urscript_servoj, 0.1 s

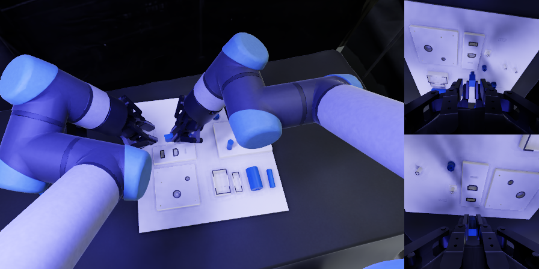R joints -184 -82 123 -129 -60 87, 460 -21 121, 0 50 -87, -100 1 1, 11. L joints -207 -84 123 -144 -117 -121, 459 44 162, 0 -50 -86, 100 0 0, 27. Camera 146 8 748, 43 -12 -90, -26 -97 1
servoj([-3.2032, -1.4354, 2.1503, -2.2502, -1.0520, 1.5116]) # right
rq_move(221) # right
servoj([-3.6140, -1.4631, 2.1449, -2.5087, -2.0347, -2.1049]) # left
rq_move(174) # left

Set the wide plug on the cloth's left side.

servoj([-3.2010, -1.4423, 2.1498, -2.2488, -1.0512, 1.5119]) # right
rq_move(255) # right
